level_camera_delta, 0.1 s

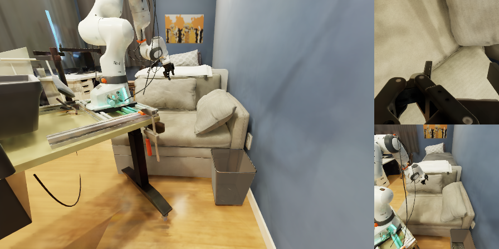R -141 143 1409, 24 85 46, 43 -52 74, 71. Camera 991, 0 40 92, 100 0 0

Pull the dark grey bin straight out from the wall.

R529509410490519513499
